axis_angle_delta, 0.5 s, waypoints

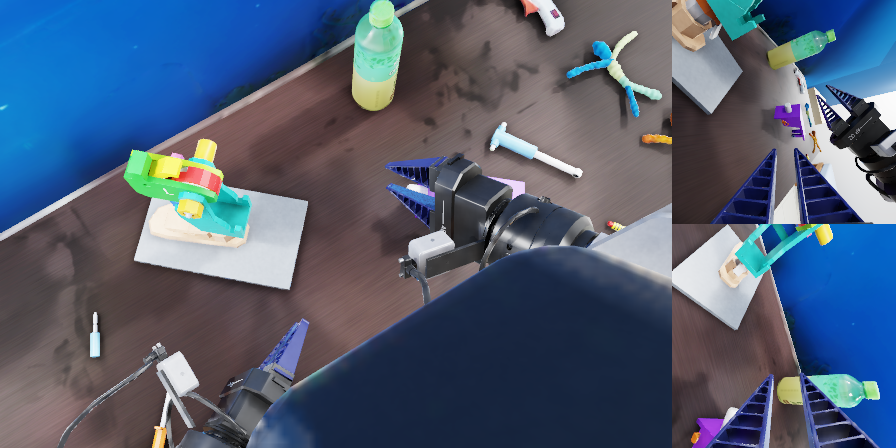R 336 -198 155, 81 39 -44, 55 -23 81, 29. L 247 -9 123, 53 -81 -26, -16 -39 90, 20. Camera 136 6 878, 25 -15 -96, -52 -85 0

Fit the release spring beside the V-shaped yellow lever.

right position: -7.4 -10.2 -3.2; rotation: 0.10 0.75 -0.66 33.7; gripper: 2.9
left position: 0.2 0.0 0.2; rotation: 0.25 -0.96 0.12 0.5; gripper: 2.0
